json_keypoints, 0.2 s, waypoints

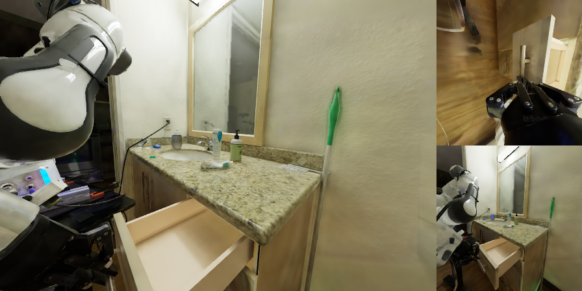R -50 -522 -81, 56 -14 -82, 76 -32 57, 13. Camera -176 -797 202, 91 39 -14, 40 -92 3
{"arm": {"points": [-117.6, -505.3, 16.9, -62.6, -516.8, -90.3, -37.9, -527.1, -71.6]}}

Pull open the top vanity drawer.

{"arm": {"points": [-118.9, -505.4, 16.1, -60.7, -517.8, -88.6, -45.1, -524.4, -77.1]}}
